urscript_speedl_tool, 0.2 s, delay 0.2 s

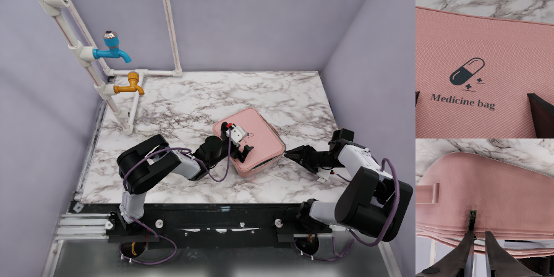R 322 768 354, -48 82 32, -47 7 -88, 11. L 145 740 410, 80 7 59, 59 0 -80, 89. Camera 852, 0 87 49, 100 0 0

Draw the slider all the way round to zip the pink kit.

speedl(in_tool([0.000, -0.048, -0.004, -0.34, 0.10, -0.42]), a=5) # right
rq_move(231) # right
speedl(in_tool([-0.002, -0.002, 0.002, 0.00, 0.00, 0.00]), a=5) # left
rq_move(1) # left
